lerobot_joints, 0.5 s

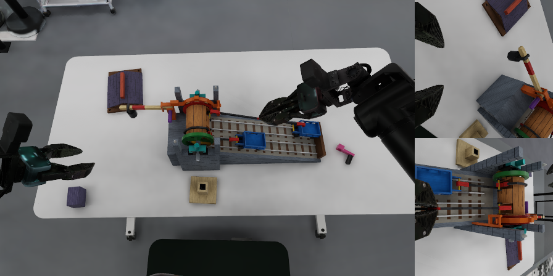R joints -52 -44 53 -76 -22 10 71, 511 -130 143, -2 76 -65, 100 3 0, 3. L joints -35 100 -56 -117 75 24 -24, 384 344 154, 39 -50 -77, -64 -75 16, 57. Camera 146 -4 860, 39 4 -92, 2 -100 -4
{"right_j1.pos": -51.8, "right_j2.pos": -43.9, "right_j3.pos": 52.7, "right_j4.pos": -75.7, "right_j5.pos": -22.2, "right_j6.pos": 10.3, "right_j7.pos": 70.8, "right_grip.pos": 3, "left_j1.pos": -35.0, "left_j2.pos": 100.0, "left_j3.pos": -56.1, "left_j4.pos": -117.3, "left_j5.pos": 75.0, "left_j6.pos": 23.6, "left_j7.pos": -23.9, "left_grip.pos": 61}

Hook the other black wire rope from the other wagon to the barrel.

{"right_j1.pos": -51.9, "right_j2.pos": -43.0, "right_j3.pos": 52.9, "right_j4.pos": -74.9, "right_j5.pos": -22.0, "right_j6.pos": 10.3, "right_j7.pos": 70.6, "right_grip.pos": 0, "left_j1.pos": -29.6, "left_j2.pos": 111.1, "left_j3.pos": -66.0, "left_j4.pos": -126.3, "left_j5.pos": 83.1, "left_j6.pos": 9.2, "left_j7.pos": -8.7, "left_grip.pos": 61}
